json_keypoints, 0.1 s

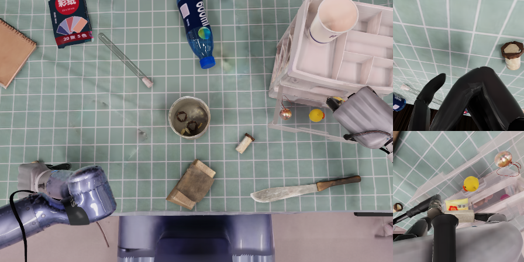R 473 -347 149, 26 -9 -96, 64 76 11, 49, tips 0 91 125, -12 131 147, -13 78 80, -33 85 79, -50 86 72. L 330 335 61, 49 -11 -86, -7 98 -17, 42, tips 15 91 123, 35 128 144, 29 86 80, 43 86 70, 61 88 61. Camera 347 -27 801, 11 2 -99, 3 -100 -2
{"right": {"points": [441.7, -336.4, 264.8, 450.4, -372.8, 145.7, 494.9, -320.6, 153.0], "thumb": [0.0, 90.8, 124.9], "index": [-11.7, 130.8, 146.5], "middle": [-13.2, 78.0, 79.7], "ring": [-33.0, 84.6, 79.0], "little": [-49.7, 86.3, 71.8]}, "left": {"points": [271.3, 348.5, 165.1, 327.8, 366.0, 56.2, 332.4, 304.9, 66.5], "thumb": [15.4, 91.3, 122.7], "index": [35.4, 127.8, 144.5], "middle": [28.9, 86.4, 80.0], "ring": [43.3, 85.7, 69.9], "little": [61.4, 87.7, 60.6]}}

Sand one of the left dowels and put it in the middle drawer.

{"right": {"points": [440.4, -337.9, 233.1, 464.3, -356.4, 116.6, 477.0, -341.0, 118.5], "thumb": [-0.1, 90.4, 125.5], "index": [-11.8, 130.2, 146.4]}, "left": {"points": [265.6, 370.6, 163.5, 314.6, 412.7, 56.6, 334.5, 346.2, 62.2], "thumb": [15.3, 91.4, 122.6], "index": [35.4, 127.4, 144.4]}}
